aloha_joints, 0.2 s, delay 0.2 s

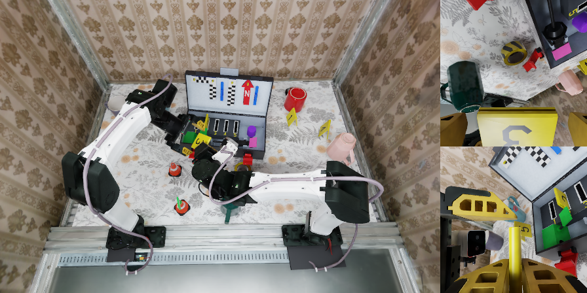R joints 72 92 57 8 55 77, 243 61 221, 93 27 -25, -4 -61 -79, 7. L joints -24 93 85 -68 36 -79, 274 91 207, -4 -62 -78, 81 -48 34, 76. Camera -159 8 901, 51 0 -86, -1 -100 -1
[-0.427, 1.617, 1.488, -1.193, 0.633, -1.372, 0.81, 1.261, 1.598, 1.003, 0.145, 0.965, 1.342, 0.08]

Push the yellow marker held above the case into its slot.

[-0.325, 1.629, 1.611, -1.358, 0.613, -1.178, 0.82, 1.265, 1.594, 1.000, 0.120, 0.967, 1.348, 0.00]
